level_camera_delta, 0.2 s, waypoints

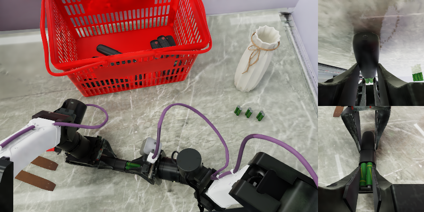R -74 811 216, -95 20 25, 26 3 96, 20. L -149 839 235, 35 93 -8, 26 -1 97, 32. Camera 870, 0 90 44, 100 0 0

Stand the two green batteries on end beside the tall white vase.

R492473503507497509480 L494510501500499504468
